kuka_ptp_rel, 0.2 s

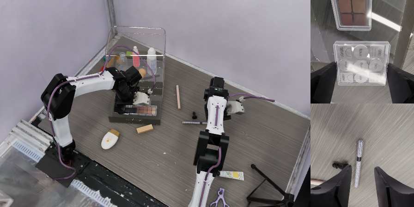R joints 18 127 114 -63 16 72, 461 -165 85, 30 -18 -94, -80 -58 -15, 34. L joints -19 100 72 -52 2 47, 320 215 71, 16 -10 -98, -90 -41 -10, 70. Camera -231 -288 1215, 47 28 -84, 51 -86 0

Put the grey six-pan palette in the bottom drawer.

R: PTP_REL {A1 0.14, A2 0.86, A3 0.89, A4 -0.45, A5 -0.45, A6 1.51}
R: GRIP(33.3)
L: PTP_REL {A1 0.03, A2 0.53, A3 -1.50, A4 2.14, A5 -0.01, A6 -0.02}
L: GRIP(51.3)
